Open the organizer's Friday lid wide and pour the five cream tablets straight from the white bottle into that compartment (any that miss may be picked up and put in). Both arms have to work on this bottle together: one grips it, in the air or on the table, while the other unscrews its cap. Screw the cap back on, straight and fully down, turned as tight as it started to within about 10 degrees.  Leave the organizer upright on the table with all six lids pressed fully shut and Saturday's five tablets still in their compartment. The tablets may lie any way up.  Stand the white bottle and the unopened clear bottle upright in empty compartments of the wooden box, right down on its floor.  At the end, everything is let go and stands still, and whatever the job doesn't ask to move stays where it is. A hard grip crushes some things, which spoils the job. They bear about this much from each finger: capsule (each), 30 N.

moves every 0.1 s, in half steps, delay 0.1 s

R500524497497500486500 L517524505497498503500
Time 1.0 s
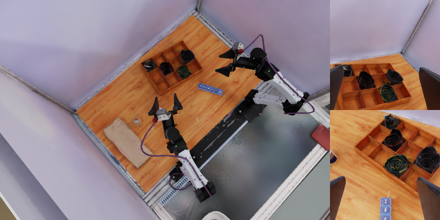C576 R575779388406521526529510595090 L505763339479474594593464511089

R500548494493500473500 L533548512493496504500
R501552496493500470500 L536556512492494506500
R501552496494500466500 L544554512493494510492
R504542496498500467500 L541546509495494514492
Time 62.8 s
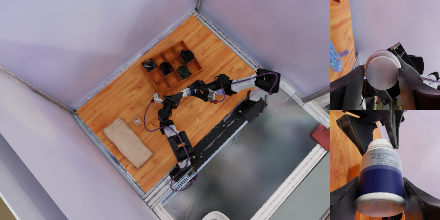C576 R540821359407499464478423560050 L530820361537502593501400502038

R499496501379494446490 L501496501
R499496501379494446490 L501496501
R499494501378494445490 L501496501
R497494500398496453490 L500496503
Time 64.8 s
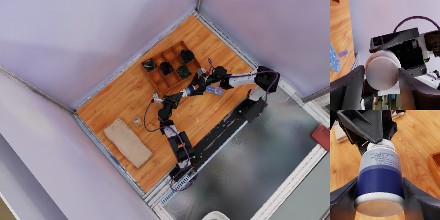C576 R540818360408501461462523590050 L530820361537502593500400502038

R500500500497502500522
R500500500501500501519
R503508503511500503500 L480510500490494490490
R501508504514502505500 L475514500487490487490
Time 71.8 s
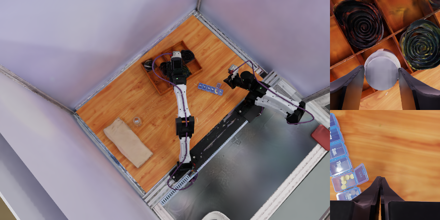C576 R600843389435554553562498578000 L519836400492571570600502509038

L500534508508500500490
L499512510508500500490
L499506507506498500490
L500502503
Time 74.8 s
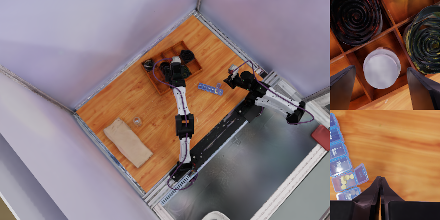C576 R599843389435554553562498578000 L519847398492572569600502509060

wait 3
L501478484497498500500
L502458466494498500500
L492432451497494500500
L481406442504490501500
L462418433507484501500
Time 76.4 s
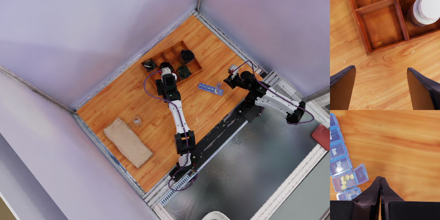C576 R599843389435554553562498578000 L503831369479574564596502529060

L441490431503476500500
L441498429500476500500
L443502430499478499500
L441502431500478500500
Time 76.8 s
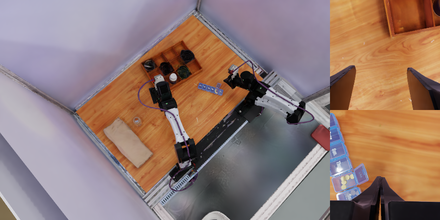C576 R599843389435554553562498578000 L494828357472574562592502540060

L443506427499478499500
L445508427499478499500
L445510430499478499506
L447512429499480499506
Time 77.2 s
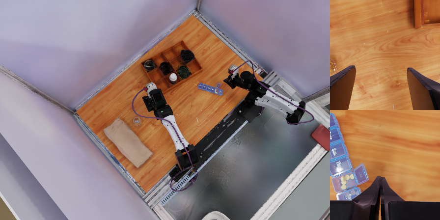C576 R599843389435554553562498578000 L485828345465573558586502551061

L448516430499480499500
L447518429499482499500
L445516430499482499500
L450514437499484499500
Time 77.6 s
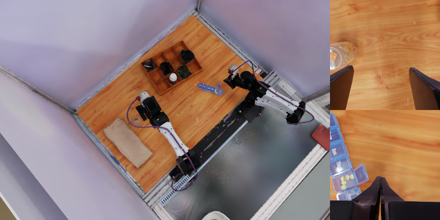C576 R599843389435554553562498578000 L476829333458574552579501562065

L466512458499492499500
L474512466499494499505
L478514471497498500505
L478516468497496500500
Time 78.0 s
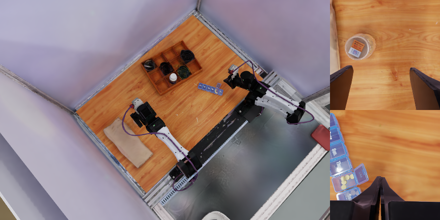C576 R599843389435554553562498578000 L471829326454574549574501567069

L477514469
L481512476497498500500
L484512485
L487512487497500500500
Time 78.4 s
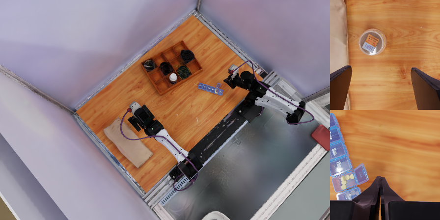C576 R599843389435554553562498578000 L468829321452575546571501571069

L489514489
L489514486497500500500
L489514486
L491512489
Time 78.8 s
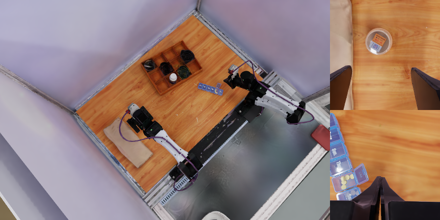C576 R599843389435554553562498578000 L466830319451575545569502572069

L494510494
L497510500
L500510503
L499510501
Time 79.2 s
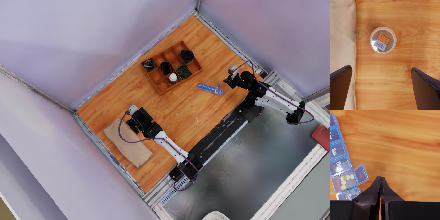C576 R599843389435554553562498578000 L465830318451575545569502572069

L497508503
L497506503
L497504503
L497504503
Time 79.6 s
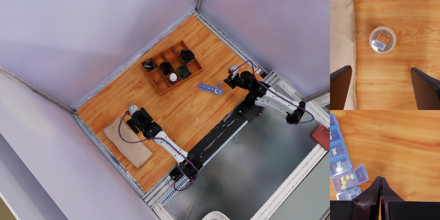C576 R599843389435554553562498578000 L465831318452575546571502571069

L499506501
L499504501
L500506500
L500506500
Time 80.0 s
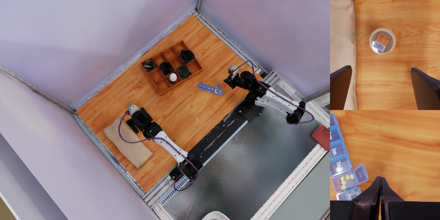C576 R599843389435554553562498578000 L465830318452575546571502571069

L500506500
L500504500
hold
hold
hold
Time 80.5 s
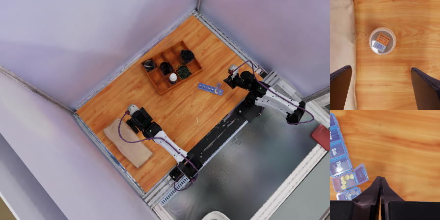C576 R599843389435554553562498578000 L465831318452575546571502571069

hold
L485512516504498504500
L471524527507498507500
L466528532507498507500
L469532529504498504492
L475524523504498504492
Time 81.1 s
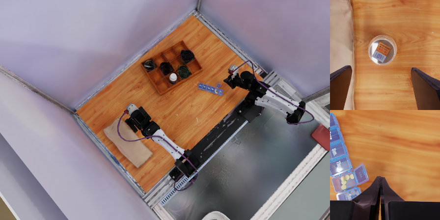C576 R599843389435554553562498578000 L462836321452574546571502571068

L480520520504498504494
L486514514
L490514510
L493514507500498500500
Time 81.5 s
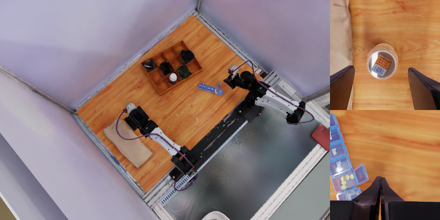C576 R599843389435554553562498578000 L460840323451574547571502571062

L494516506
L496518504497498497500
L496518504
L497516503
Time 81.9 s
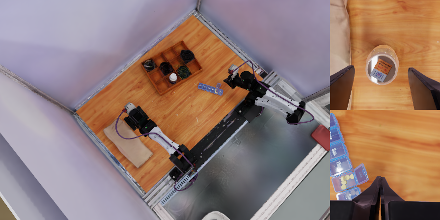C576 R599843389435554553562498578000 L460843324452575545571502571062

L497508503
L497504503
hold
hold
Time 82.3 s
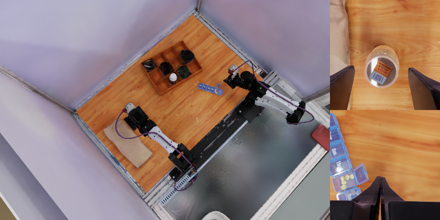C576 R599843389435554553562498578000 L459844324452575546571502571062

hold
hold
L500500500500498500464
L500500500499498499464
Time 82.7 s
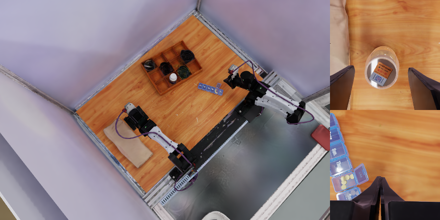C576 R599843389435554553562498578000 L459844324452575546571502571053

L500500500499498499474
L500500500499498499488
L500500500499500499488
L499500499499500499488
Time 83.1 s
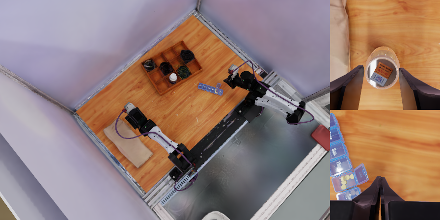C576 R599843389435554553562498578000 L459844324452575546570502571040

L514476486493500490490
L528450471486500483490
L529414481489502486490
L523380497496504493490
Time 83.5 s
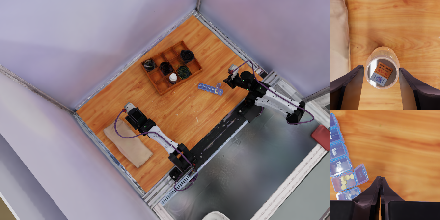C576 R599843389435554553562498578000 L461840322456580541570502571040

L529374534503514500490
L540378562507524504490
L558414581507532504490
L562452586506534503490
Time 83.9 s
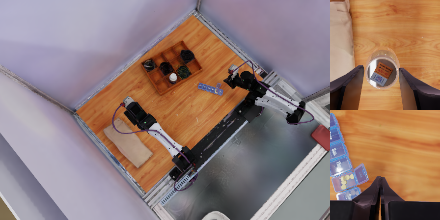C576 R599843389435554553562498578000 L463821330456577547575502566040

L560480581503534500490
L542486557503526500490
L542476560504528501490
L546468567507530504490
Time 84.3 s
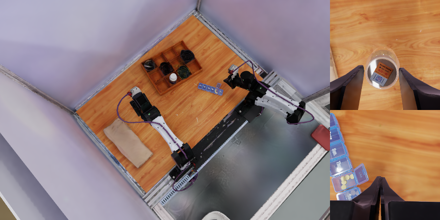C576 R599843389435554553562498578000 L471823340464578551582501557040

L555464579507536504490
L563470587507540504490
L565474585506540503490
L560474578503538503490
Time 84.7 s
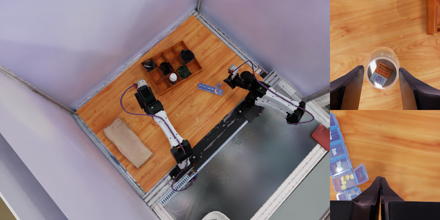C576 R599843389435554553562498578000 L478822352472578556590500544040

L559474580504534504490
L559474583503532506490
L557476576503528506490
L556478577503524506490
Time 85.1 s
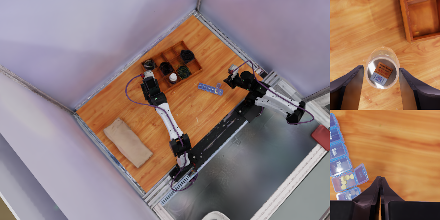C576 R599843389435554553562498578000 L486822364479578559595501532040

L556480574503518506490
L552482573503514506490
L536480549504510504490
L532480539506506503490
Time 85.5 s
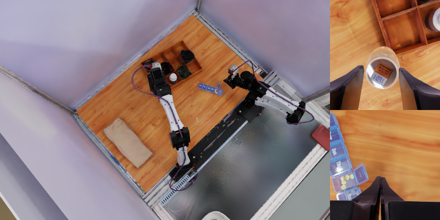C576 R599843389435554553562498578000 L495823376484578561597502523040

L523478531506502503490
L524470538509500503490
L527472541509502503490
L529476534507502501490
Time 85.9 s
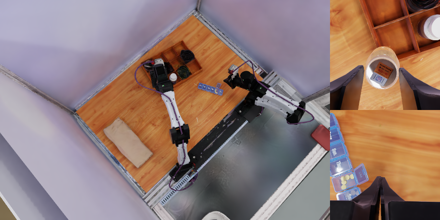C576 R599843389435554553562498578000 L497823381484578561597502523040

L523478525507502501490
L517476520507500501490
L514474520507500501490
L514470522507502501490
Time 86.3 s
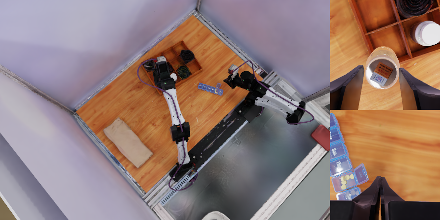C576 R599843389435554553562498578000 L499824384484578561597502523040

L517472522509502503490
L517474517507502501490
L516476510507502501490
L511476508507502501490
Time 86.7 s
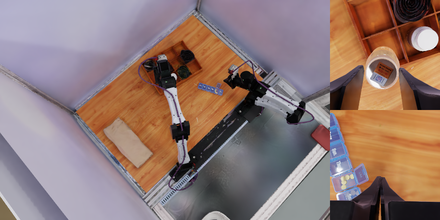C576 R599843389435554553562498578000 L501823386484577562597502523040

L507474507507502501490
L507476507506502503490
L507474507506502503490
L506476506506502503490
L504484504
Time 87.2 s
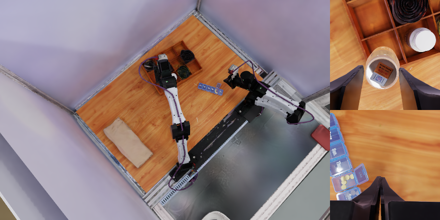C576 R599843389435554553562498578000 L501821387484576563597502523040

L503492500
L500494500
L499494499
L499494499
L500494500
L500494500
L500494500
L500494500
L500494500
L500494500
L500496500
L495510514510500501490
L488524530517500503490
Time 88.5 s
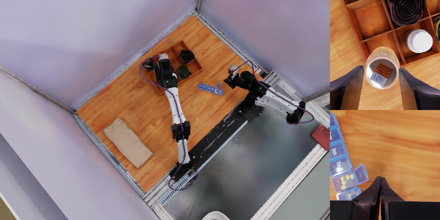C576 R599843389435554553562498578000 L502821387484575564597502523040

L488550527514500503490
L489560520511500503490
L490554513510500501490
L492540506511500503490
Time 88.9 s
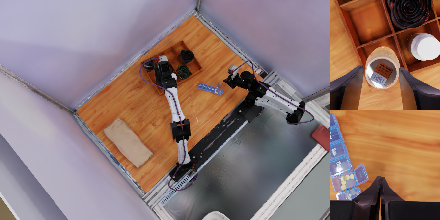C576 R599843389435554553562498578000 L501834389484576563597502523040

L492522506511500503490
L492502506511500503490
L493496504510500501490
L493500499507500501490
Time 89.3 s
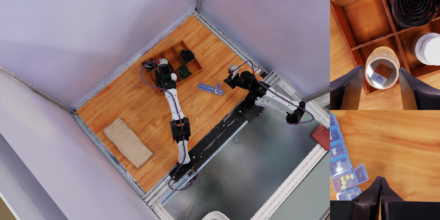C576 R599843389435554553562498578000 L501839390483575564597502523040

L496510490
L496514487500500500490
L496510487
L496506490501500499490
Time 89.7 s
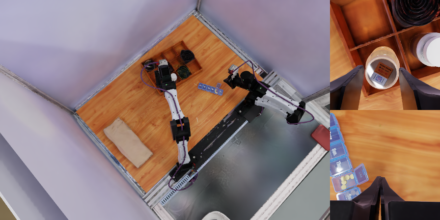C576 R599843389435554553562498578000 L501842389484575564597502523040

L496510487
L497510486500500500490
L497504489
L497504489
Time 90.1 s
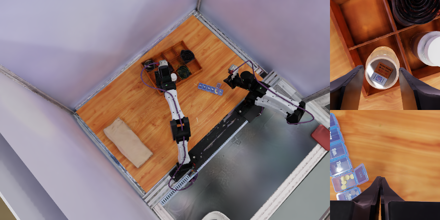C576 R599843389435554553562498578000 L501843388484575564597502523040

L497504489
L497504489
L497504489
L496504490
L496502490
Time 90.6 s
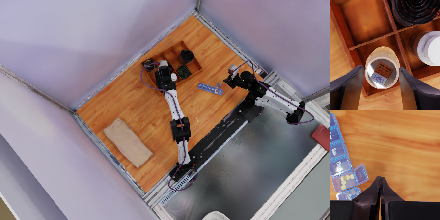C576 R599843389435554553562498578000 L501843388484575564597502523040

L497504492
L500504494
L499504496
L500502497
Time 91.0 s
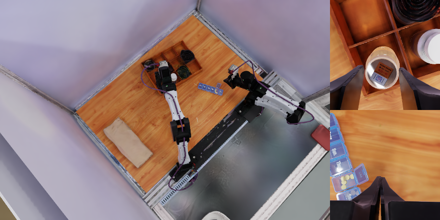C576 R599843389435554553562498578000 L502843387483575564597502523040

L499502499
L499502499
L497502497
L499504499
L499502499
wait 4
L499502499499500499522
L499502499499500499522
L499502499499500499519
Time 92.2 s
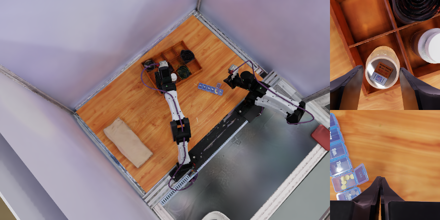C576 R599843389435554553562498578000 L501843386484576563597502522059

L501498504
L504496510
L504494510
L504496510
L503496508
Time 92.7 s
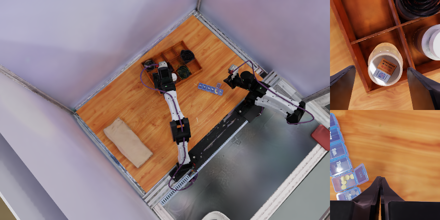C576 R599843389435554553562498578000 L501843386483576563597502523060

L501498507
L506476491
L510452479499500499500
L534434477506510497494
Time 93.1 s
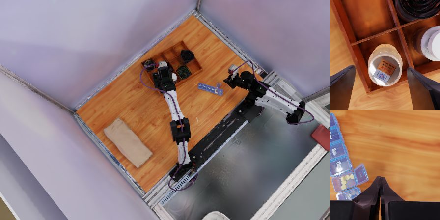C576 R599843389435554553562498578000 L501843386484576563597502523060

L556416480514520497494
L554422485517518497500
L575458489518528498491
L588500496517534497491
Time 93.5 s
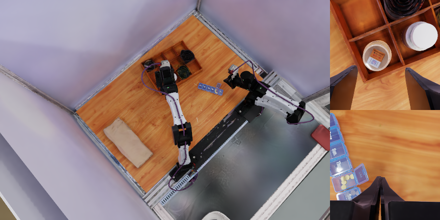C576 R599843389435554553562498578000 L506830385489570570599500516053

L579530496511532497493
L588532502513536496490
L589514509521538496491
L579500508523534497494
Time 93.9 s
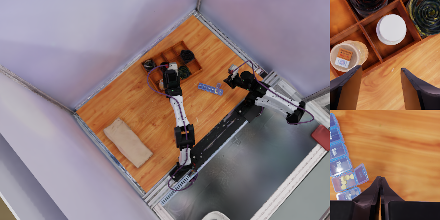C576 R599843389435554553562498578000 L518837384502569573600497501038

R487500507504500504500 L586496509525536497491
R476498516506500508500 L592496512528540497491
R473500516507500510500 L582500508525534497493
R476510516504502507500 L588508505524538495491
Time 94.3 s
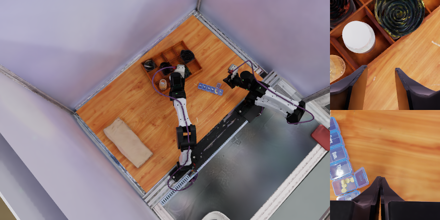C576 R598843390434553553562498578000 L530839385516562577599495484030

R478514512504500507500 L592508506527540495492
R483514512503502506500 L582506505524536495494
R486518509 L588512502524538495492
R487516507503502503500 L593518502524538495492
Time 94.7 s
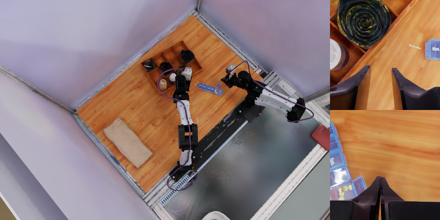C576 R596846392434552554562498578000 L541841387529554579595495468020

R489514506 L583524498520534497494
R493522501499502499500 L589536498518538496494
R499526499497502497500 L586540500518538496494
R503528497496502496500 L582550499516536496500
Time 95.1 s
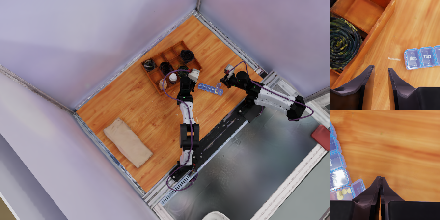C576 R595849392434553553562498579000 L553840388543543579588498453009

R503522497 L562552491508528497500
R500512497 L555546489507524499492
R499506499 L548540488506520497492
L545542488504518499500
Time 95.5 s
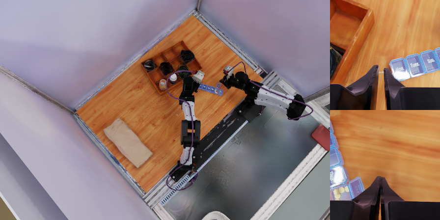C576 R595851392435555552562498579000 L561843389552538577583500444000

R500504500 L542548485501518499500
R500506500 L537550483499516499500
R501504499 L532548481499514499500
L531546483497514500500
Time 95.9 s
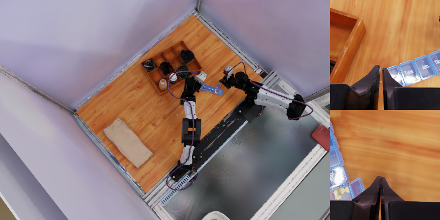C576 R595852392435555552562499579000 L565844390557535575579502439000

L532548481497514500500
L532548481497514500500
L527544481496510499500
L520538483496508499500
